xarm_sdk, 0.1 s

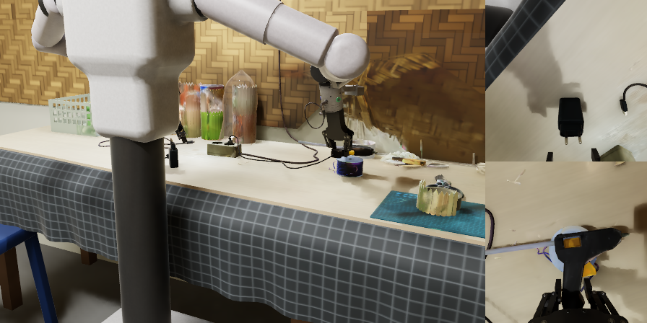R 411 -394 79, 30 -9 -95, -30 -95 0, 31. L 308 83 95, 22 -28 -94, 74 67 -2, 56. Camera -920 -738 408, 87 43 -26, 44 -90 0
right.set_servo_cartesian([411.1, -394.4, 78.5, 179.9, -18.1, -17.5])
right.set_gripper_position(379)
left.set_servo_cartesian([307.7, 82.5, 95.3, -178.6, 20.7, 132.7])
left.set_gripper_position(671)

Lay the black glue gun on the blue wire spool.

right.set_servo_cartesian([415.3, -396.7, 70.4, 180.0, -18.3, -17.6])
right.set_gripper_position(0)
left.set_servo_cartesian([307.6, 82.7, 95.3, -178.7, 20.7, 132.6])
